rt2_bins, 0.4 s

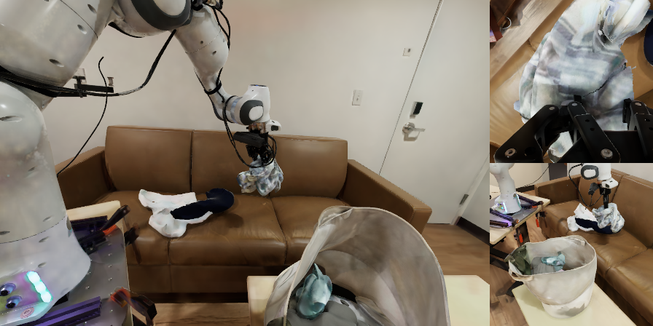R 687 186 395, 18 6 -98, -28 96 1, 41. Camera 156 -459 722, 53 77 -36, 83 -55 7

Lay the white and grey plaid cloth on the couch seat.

0 143 147 45 128 128 128 251
